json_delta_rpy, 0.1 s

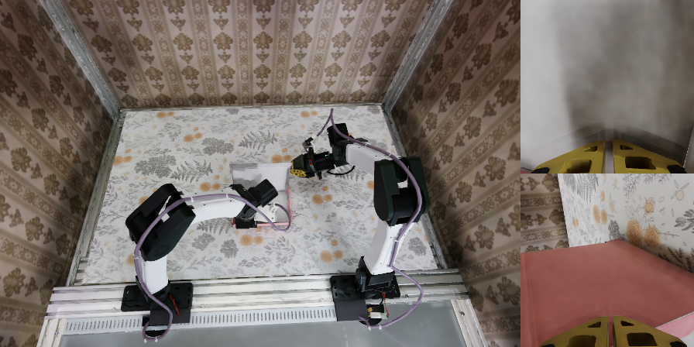R 359 -111 118, 3 90 -44, -6 -44 -90, 0. L 247 44 15, 30 2 -95, -95 2 -30, 0. Camera -146 25 935, 52 -3 -86, -5 -100 1

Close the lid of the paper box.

{"right": {"position": {"x": -2.9, "y": 0.2, "z": 0.3}}, "left": {"position": {"x": -0.3, "y": -0.5, "z": 0.0}}}
